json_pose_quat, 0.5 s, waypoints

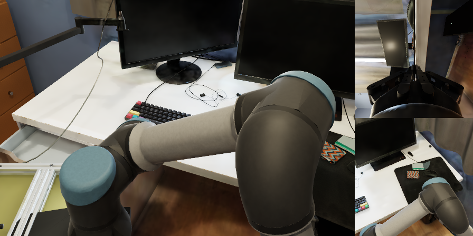R 92 -550 3, 98 -22 2, 2 0 -100, 4. Camera -502 -176 785, 80 -2 -60, -2 -100 0
{"arm": {"position": [0.092, -0.550, 0.003], "rotation": [0.448, -0.438, 0.546, -0.557], "gripper": 0.004}}

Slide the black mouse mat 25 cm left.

{"arm": {"position": [0.147, -0.392, 0.005], "rotation": [0.478, -0.470, 0.521, -0.529], "gripper": 0.000}}
